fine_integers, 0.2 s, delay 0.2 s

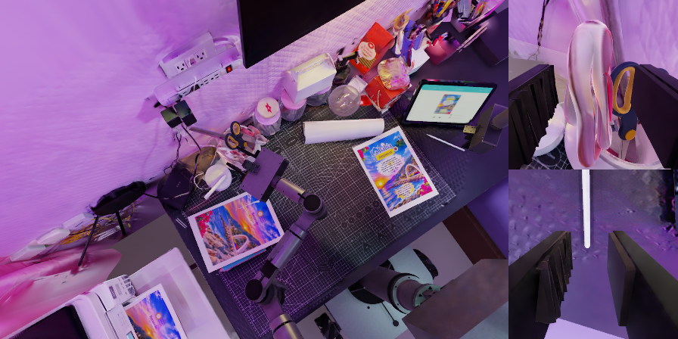R 248 -487 68, -14 -8 -99, 52 -86 0, 25. L 643 266 206, 85 31 -43, 42 -89 18, 51. Camera 423 332 1151, 16 -10 -98, -56 -83 -1
24765,-48719,6803,29781,8264,-2366,2505,64342,26557,20603,-24886,-7143,-16355,5059

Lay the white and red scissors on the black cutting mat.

24770,-48718,6808,29779,8267,-2362,2424,64997,27019,20192,-24864,-7157,-16331,4119
